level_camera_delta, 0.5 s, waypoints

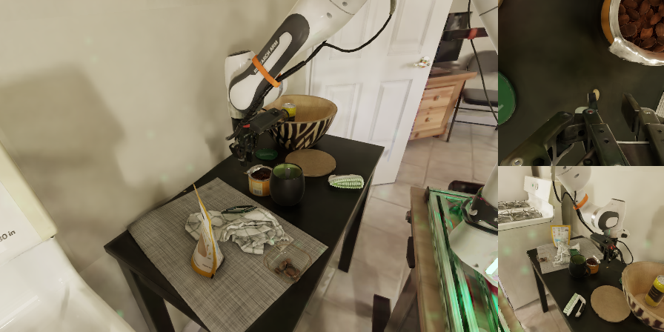R -30 479 788, 1 100 0, -58 1 -82, 31. Camera 542, -2 54 84, 100 4 0

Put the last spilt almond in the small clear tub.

R495552512500500501501
